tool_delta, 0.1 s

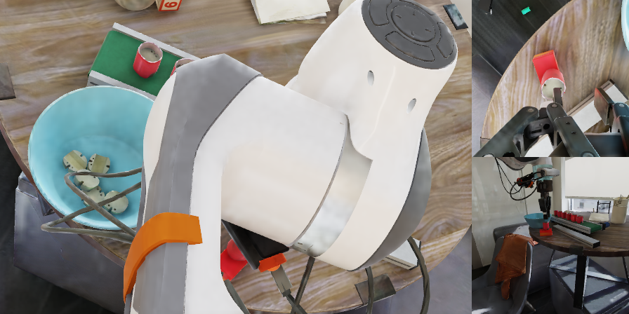R 213 621 261, 0 100 -1, -52 1 85, 41. Camera 711, 28 85 45, 95 -31 0

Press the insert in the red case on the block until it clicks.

R501499505500500500501
